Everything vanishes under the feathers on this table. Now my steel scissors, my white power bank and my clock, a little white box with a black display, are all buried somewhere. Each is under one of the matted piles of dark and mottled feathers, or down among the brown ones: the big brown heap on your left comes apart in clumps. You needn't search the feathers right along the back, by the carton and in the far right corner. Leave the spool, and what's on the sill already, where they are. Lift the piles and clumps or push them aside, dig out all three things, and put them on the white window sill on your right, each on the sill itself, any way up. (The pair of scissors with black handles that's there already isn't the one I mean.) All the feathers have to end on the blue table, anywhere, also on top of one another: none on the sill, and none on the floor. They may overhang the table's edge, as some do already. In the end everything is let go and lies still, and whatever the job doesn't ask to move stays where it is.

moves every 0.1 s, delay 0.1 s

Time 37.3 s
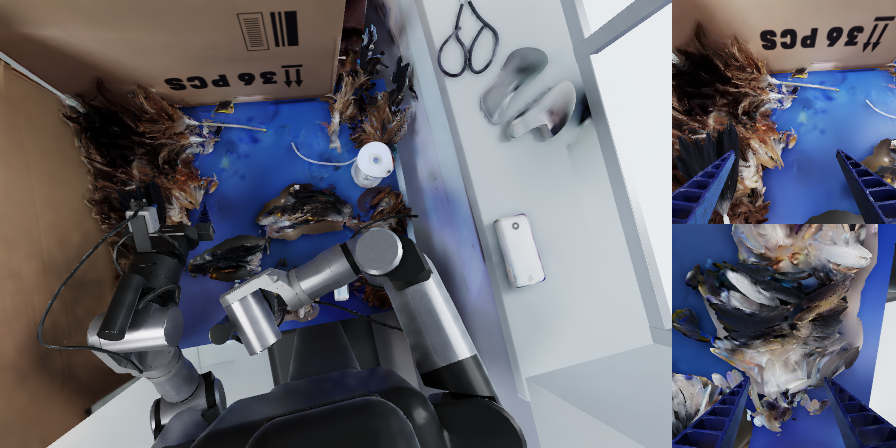C583 R466728224501600499505499400075e528641249 L427683281499556583600498503104e435681174

hold
hold
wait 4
R504479502500499500500
R507459505499498500500
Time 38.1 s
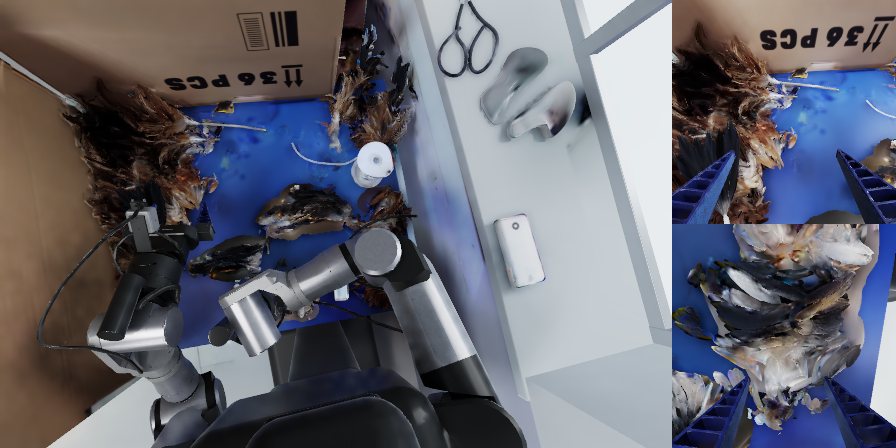C583 R466726223501600500505500400075e529640250 L427683281499556583600498503104e435681174

R509466508499490502500
R513482507499483503500
R519492506499482502500
R520493507498481502500
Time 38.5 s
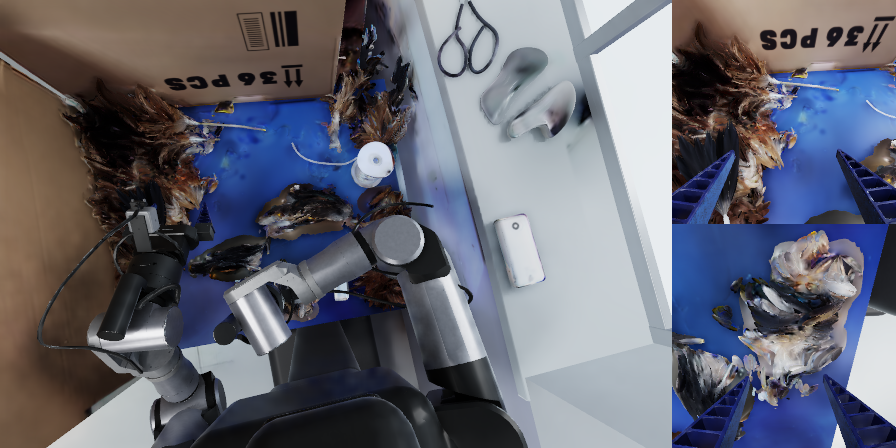C583 R471715226499600498522499402075e535634255 L427683281499556583600498503104e435681174

R521494508498481501500
R521495508499482501500e526499506
R521495507499482502500e526500504
R522496506498482502500
